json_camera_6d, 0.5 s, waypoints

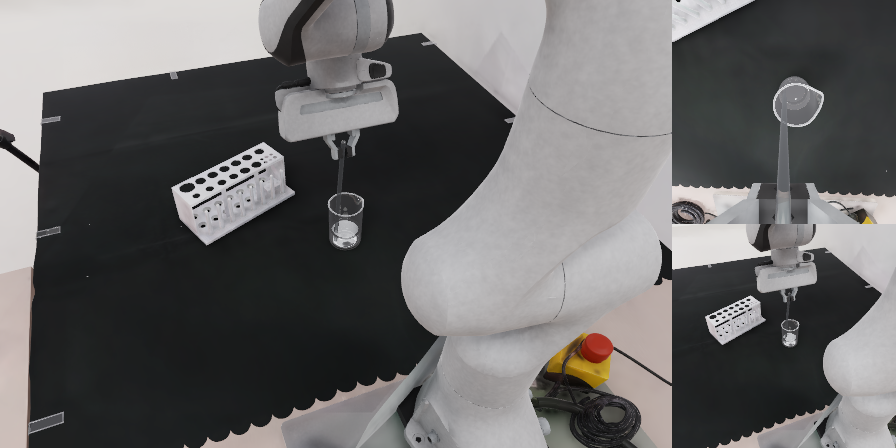R 12 -123 848, 10 91 40, 92 -24 30, 7. Camera 742, 2 -71 -71
{"arm": {"position": [0.012, -0.123, 0.848], "rotation": [-0.371, -0.338, 0.865, 0.923, -0.238, 0.303], "gripper": 0.007}}

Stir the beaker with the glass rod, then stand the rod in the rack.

{"arm": {"position": [0.034, -0.131, 0.852], "rotation": [-0.415, -0.314, 0.854, 0.885, -0.355, 0.300], "gripper": 0.000}}
